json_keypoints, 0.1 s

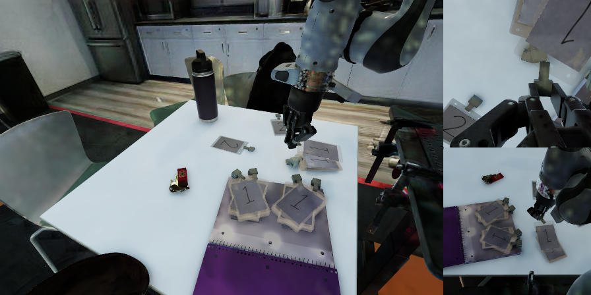R 454 26 96, 12 0 -99, -58 81 -7, 20. Camera 403 541 467, 37 -70 -61, -91 -42 -7
{"arm": {"points": [439.8, 26.7, 215.0, 466.0, 10.1, 97.3, 442.5, 42.8, 94.4]}}

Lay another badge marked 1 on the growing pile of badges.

{"arm": {"points": [425.4, 12.0, 189.1, 447.8, 11.0, 70.8, 432.8, 24.1, 69.5]}}
